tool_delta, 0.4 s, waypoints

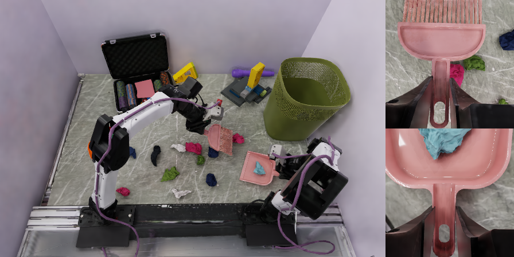R 381 894 338, -45 87 19, 36 -1 93, 26. L 61 794 482, 66 74 -9, -12 -1 -99, 21. Camera 947, 2 85 52, 100 -3 0

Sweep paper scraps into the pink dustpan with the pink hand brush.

R514485493497506506474 L492521492502496497479
